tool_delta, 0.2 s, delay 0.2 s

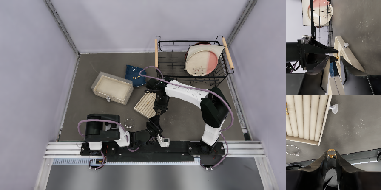R 70 861 358, 2 100 2, 94 -1 -33, 20. L 63 853 313, 75 19 63, -3 97 -25, 26. Camera 946, -3 88 48, 100 3 0

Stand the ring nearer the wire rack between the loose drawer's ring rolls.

R500500500500500500493 L496508502499499503499
